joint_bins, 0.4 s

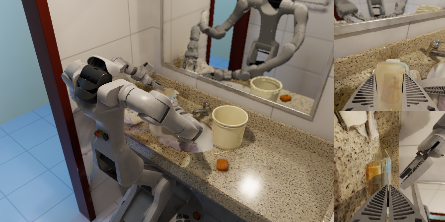R joints -43 -17 -75 -59 -46 13 -17, 619 216 77, 52 84 -14, 7 12 99, 1. L joints 71 29 -5 -106 2 64 -48, 658 288 119, 68 -34 -65, -44 -90 0, 73. Camera -623 -839 1087, 63 53 -56, 64 -77 0

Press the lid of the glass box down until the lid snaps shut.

129 134 126 141 127 131 121 0 128 128 128 128 128 128 128 158
